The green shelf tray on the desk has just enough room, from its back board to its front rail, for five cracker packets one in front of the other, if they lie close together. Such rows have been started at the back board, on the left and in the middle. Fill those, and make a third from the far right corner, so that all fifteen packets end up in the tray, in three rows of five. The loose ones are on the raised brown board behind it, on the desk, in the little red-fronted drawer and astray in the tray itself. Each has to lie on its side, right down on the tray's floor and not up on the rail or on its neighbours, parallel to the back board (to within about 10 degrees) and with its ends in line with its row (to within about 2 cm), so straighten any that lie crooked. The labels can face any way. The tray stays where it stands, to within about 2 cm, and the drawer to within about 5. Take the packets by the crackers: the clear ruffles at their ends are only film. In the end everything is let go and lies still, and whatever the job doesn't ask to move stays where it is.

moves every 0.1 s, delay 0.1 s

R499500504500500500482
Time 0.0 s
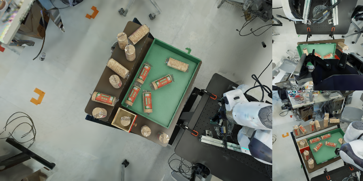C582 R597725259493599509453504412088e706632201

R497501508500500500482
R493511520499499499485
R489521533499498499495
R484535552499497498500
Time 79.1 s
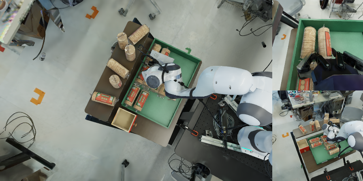C582 R543797337523583551592499461060e618672268

R497464496502503504500
R494450492503507507500
R486446483505515515521
R479448475507521522521
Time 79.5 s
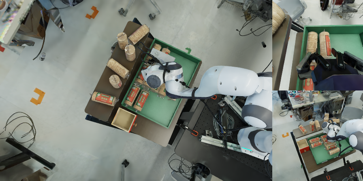C582 R540786337520582553591506458063e620666266

R474456469507525527519
R471463466508527530510
R468468466507528533500
R467470469506528534500
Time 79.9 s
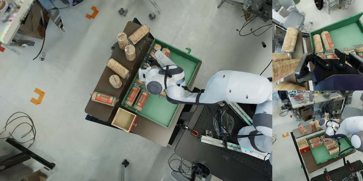C582 R532771330511581557573532440084e622657260

R467469472506527534500
R467467475506527535500
R466466476505527535500
R465466476504526536500
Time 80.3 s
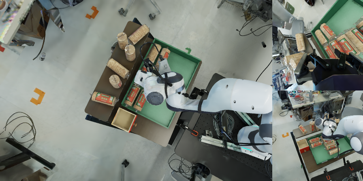C582 R522760321500580560538556426084e623652253

R464466476503525536500
R464466476503525536500
R464467475501525536500
R463468475500524537500
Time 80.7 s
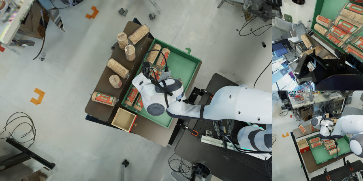C582 R513751314489576564500564423084e623648248

R461471475499523537500
R459474475499523538500
R456479474498522538500
R452483473497522539500
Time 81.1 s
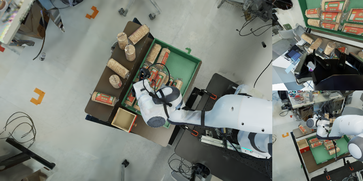C582 R503740304477570568453553430084e623646242

R449489472496520538500
R447494473495519538500
R448501476494517535500
R449507479494515532500
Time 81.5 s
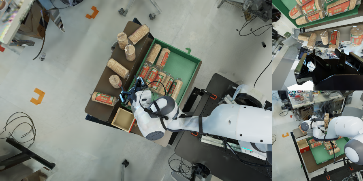C582 R494735295468563571426530440084e621646238

R457517485496510524500
R464524491497507517500
R473527497499504510500
R479526501500501505500
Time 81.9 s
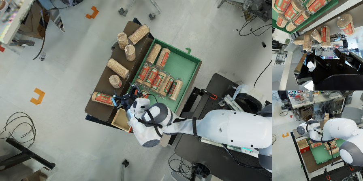C582 R484737288461558572413503451084e616650235

R482518502
R484512502
R484507501
R485506500
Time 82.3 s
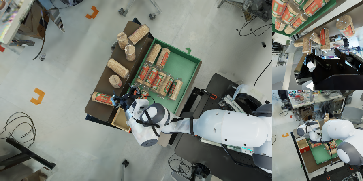C582 R483741288461557573412501453084e613653235

R485506500
R486507499
R487507500
R490506500
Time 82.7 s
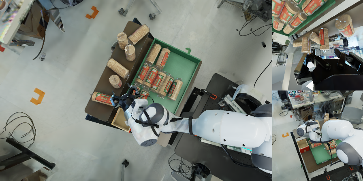C582 R481742288460556572412500452084e612654235

R494503500
R497500501
R500498501
R502497501
